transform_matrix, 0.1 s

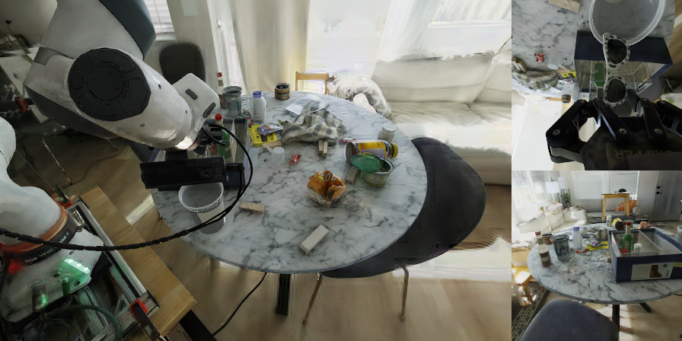R 356 -149 253, 50 50 -71, -71 71 0, 43. Camera 125 -572 576, 52 52 -68, 67 -74 -6
matrix: -0.507 -0.705 0.496 0.356 -0.500 0.709 0.497 -0.149 -0.702 0.004 -0.712 0.253; gripper: 0.043

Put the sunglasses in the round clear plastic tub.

matrix: -0.461 -0.706 0.537 0.337 -0.474 0.708 0.523 -0.161 -0.750 -0.013 -0.662 0.270; gripper: 0.002
